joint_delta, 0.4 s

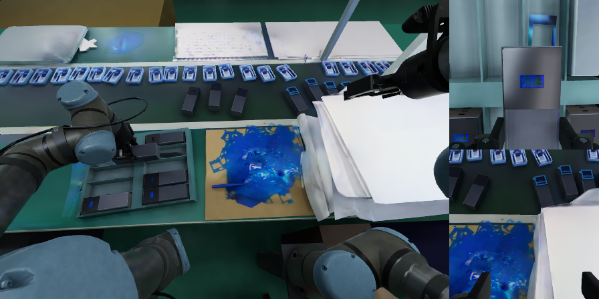R joints -72 -54 -111 -77 83 14, 378 -343 427, 50 1 -87, 3 -100 1, 88. L joints -66 -83 -129 -56 88 -72, 414 321 117, 5 1 -100, 99 11 5, 55. Camera 72 -1 750, 47 -3 -88, -4 -100 1

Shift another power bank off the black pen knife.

L674553451515477674489
